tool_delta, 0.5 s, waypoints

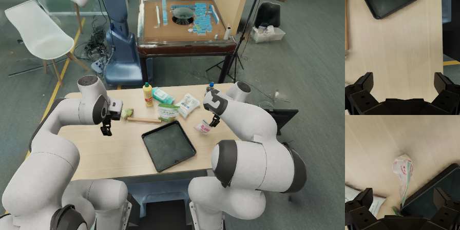R 258 904 580, -21 97 10, -34 3 -94, 84. L -291 806 466, 0 100 0, -1 0 -100, 85. Camera 1111, 2 83 56, 100 -2 0

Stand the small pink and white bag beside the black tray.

R529509507503475488501
